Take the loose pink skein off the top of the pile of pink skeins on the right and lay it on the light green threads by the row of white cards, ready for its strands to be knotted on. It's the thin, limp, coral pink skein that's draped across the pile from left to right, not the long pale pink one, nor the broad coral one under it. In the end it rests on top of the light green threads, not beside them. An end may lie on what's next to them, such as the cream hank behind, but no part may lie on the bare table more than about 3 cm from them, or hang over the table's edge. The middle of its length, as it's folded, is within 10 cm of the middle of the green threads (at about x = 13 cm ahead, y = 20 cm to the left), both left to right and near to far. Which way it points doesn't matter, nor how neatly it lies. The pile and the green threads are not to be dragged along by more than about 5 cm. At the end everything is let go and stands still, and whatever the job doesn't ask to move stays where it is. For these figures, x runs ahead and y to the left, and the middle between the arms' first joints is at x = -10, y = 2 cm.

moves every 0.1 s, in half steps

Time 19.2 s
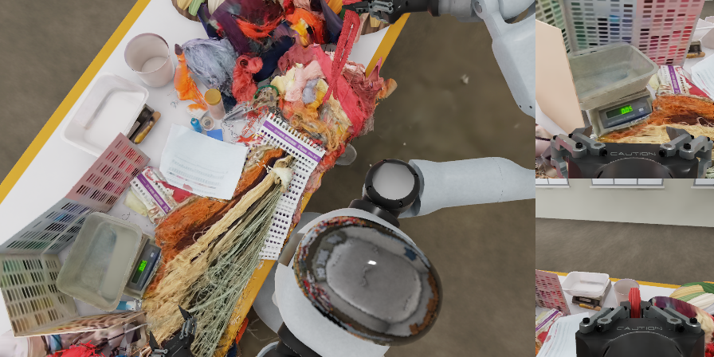C577 R537665386414545525528499596012e645657293 L424765214446559561574498567101e534691118

R464450426511452502490
R455474417515452497490
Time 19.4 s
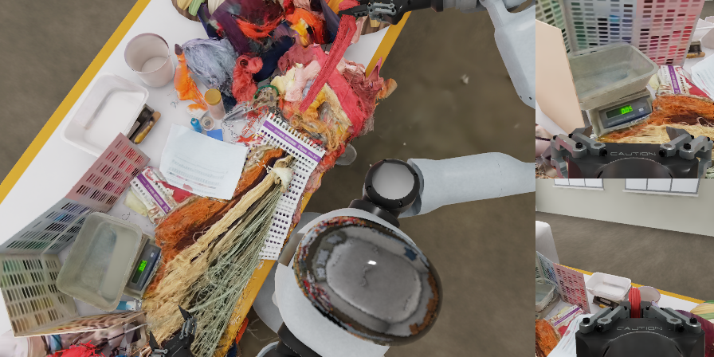C577 R533660377411544511510495599012e644657297 L424765214446559561574498567101e534691118

R446500406514454495490
R441518403514454495490e497538556
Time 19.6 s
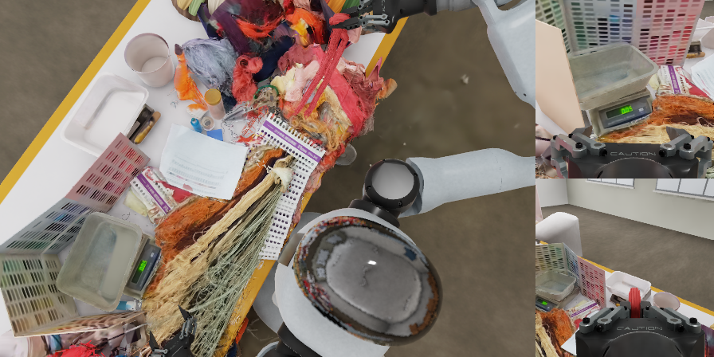C577 R528661368411545499493490599012e644658301 L424765214446559561574498567101e534691118

R437530398513454494490e495550564
R437526398512456497490
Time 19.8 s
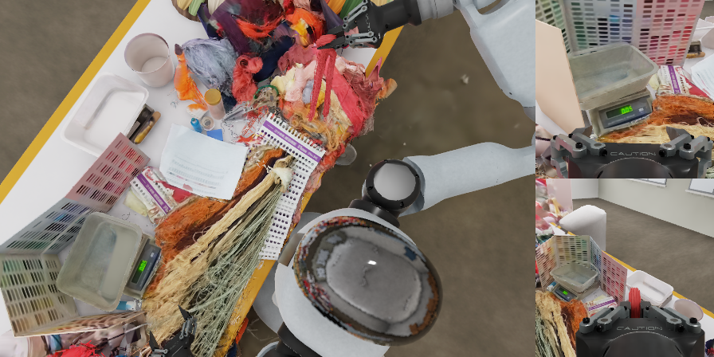C577 R521664357413547486477486596012e643662308 L424765214446559561574498567101e534691118

R440528398514456495490
R439532396513456494490e477536579
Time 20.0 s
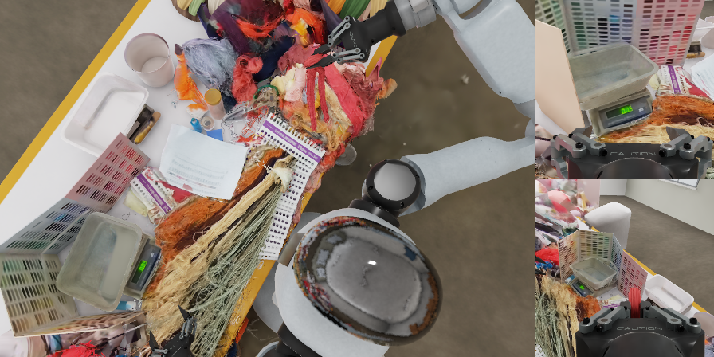C577 R515667347417550475462482591012e641665315 L424765214446559561574498567101e534691118

R439532396513456494490e466544596
R439528394512456497490
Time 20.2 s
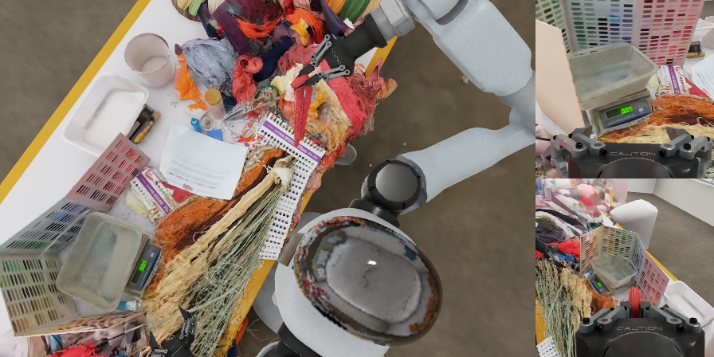C577 R510670339421552467451479585012e639668323 L424765214446559561574498567101e534691118

R448528407511460495490
R454526418511464495490e444528592
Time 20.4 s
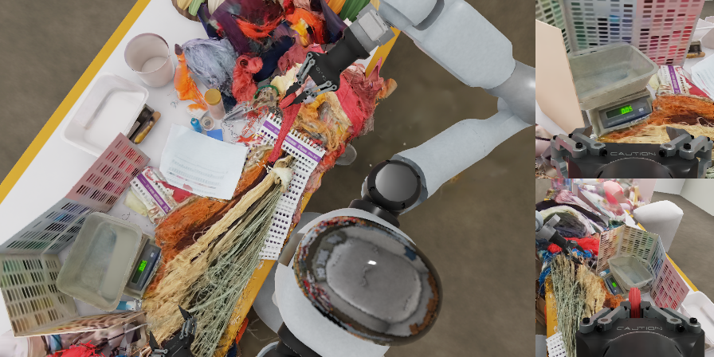C577 R503673328429555457437477574012e633670334 L424765214446559561574498567101e534691118

R463520436508472497490e444534582
R472514444506478498490
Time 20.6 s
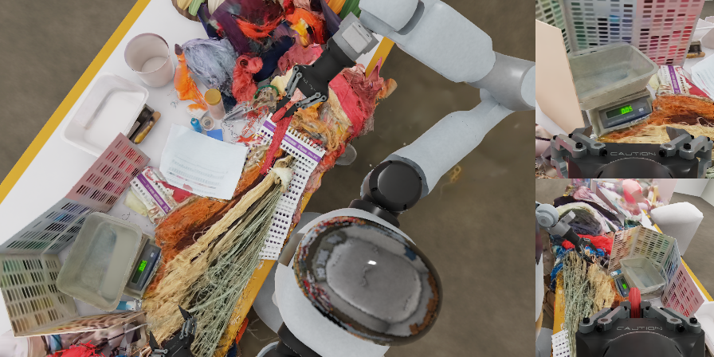C577 R499675321434557451430475567012e627673341 L424765214446559561574498567101e534691118

R482510466504486499490
R489506481502492499490
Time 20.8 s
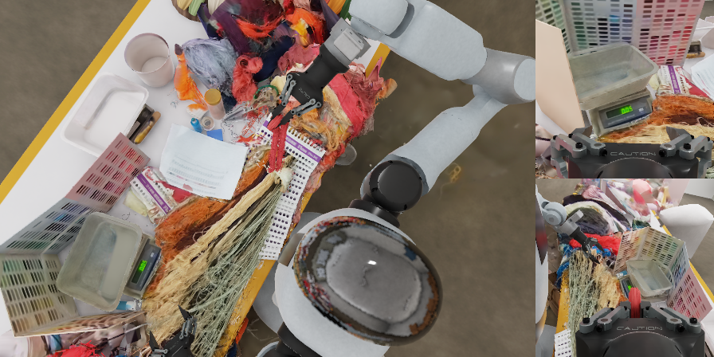C577 R498676318436558449427475563012e624673345 L424765214446559561574498567101e534691118

R495504493
Re493510507
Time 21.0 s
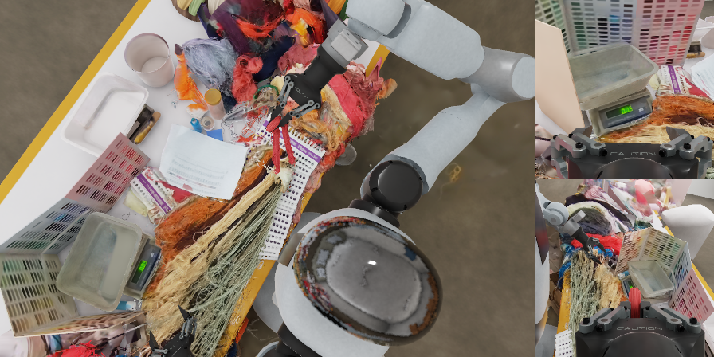C577 R497676318437558449426475563012e624673346 L424765214446559561574498567101e534691118

Re495510506
hold
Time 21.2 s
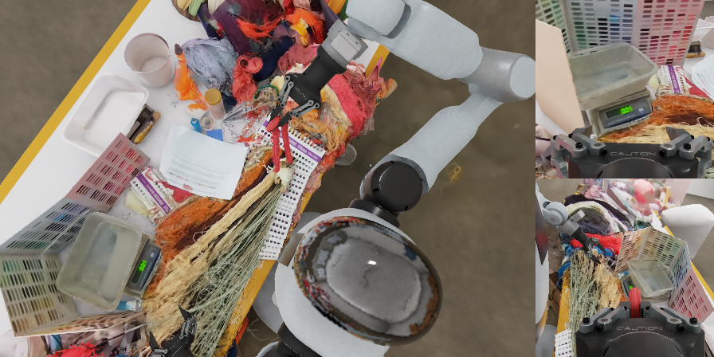C577 R497676318437558449426475563012e623674346 L424765214446559561574498567101e534691118

hold
hold
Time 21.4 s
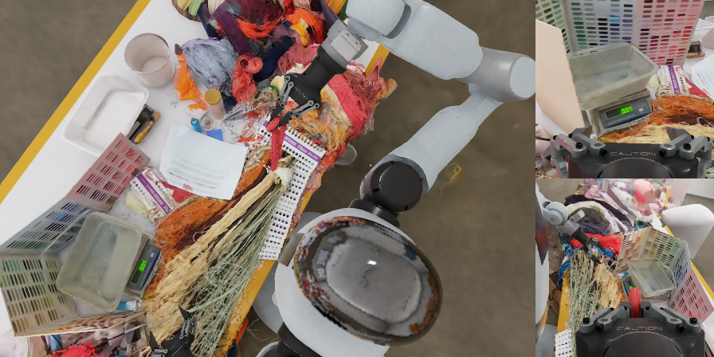C577 R497676318437558449426475563012e623674346 L424765214446559561574498567101e534691118

hold
hold
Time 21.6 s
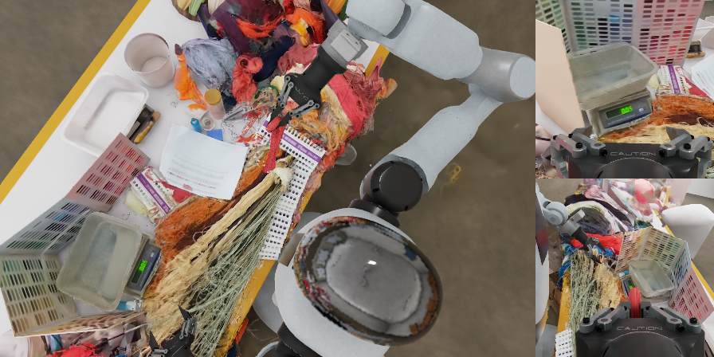C577 R497676318437558449426475563012e623674346 L424765214446559561574498567101e534691118

hold
hold
